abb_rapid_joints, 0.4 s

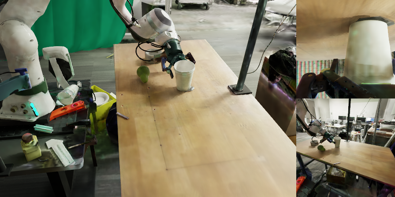R joints 33 38 -14 -101 -56 111 138, 638 25 69, 18 -85 -50, 98 17 7, 85. Camera 403 -874 612, 7 81 -59, 100 -9 0
MoveAbsJ [33.1,37.9,-14.0,-101.0,-56.1,110.7,138.3], vmax, fine, tool0;
g_MoveTo 85.0;

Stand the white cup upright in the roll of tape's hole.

MoveAbsJ [33.0,38.3,-14.5,-101.9,-57.8,113.0,140.4], vmax, fine, tool0;
